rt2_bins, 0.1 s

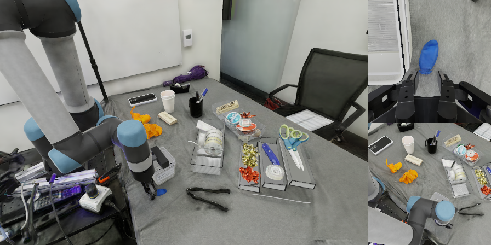R 276 -294 29, 0 -1 -100, 11 -99 1, 33. Camera 245 -734 616, 33 75 -57, 89 -44 -7

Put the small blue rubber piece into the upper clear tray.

0 128 128 127 128 128 128 156
